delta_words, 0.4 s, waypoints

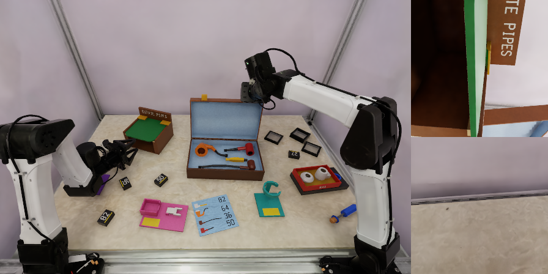R 178 381 702, 0 56 83, 100 2 -2, 23. L -280 550 589, 53 10 84, 3 -100 10, 42. Camera 638, 1 65 76, 100 -1 0

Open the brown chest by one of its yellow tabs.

R left 4 down 15 away 16 tipaway 1 tipright 1 close 2 L right 0 open 1
